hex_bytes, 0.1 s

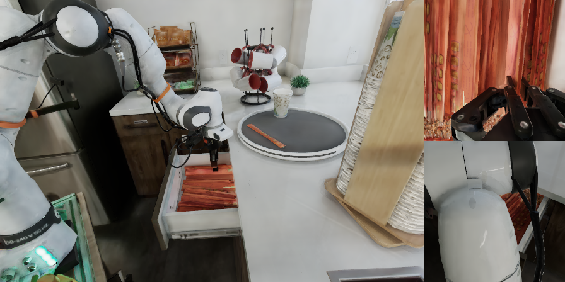R -27 552 727, 0 100 -2, 4 2 100, 16. Camera 456, -4 50 87, 100 8 0

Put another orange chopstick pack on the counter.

800800800800800800FFF
